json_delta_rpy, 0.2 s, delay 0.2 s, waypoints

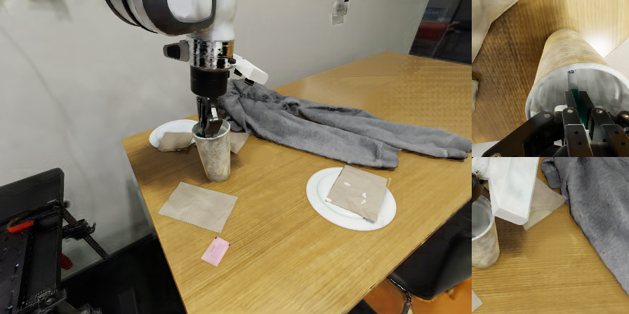R 547 59 121, -17 4 -99, -19 -98 0, 12. Camera 394 -369 420, 36 69 -63, 86 -51 -7

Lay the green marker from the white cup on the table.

{"arm": {"position": {"x": 0.6, "y": 1.5, "z": -1.4}, "rotation": {"roll": -0.1, "pitch": 0.4, "yaw": -0.1}, "grip": 0.00}}
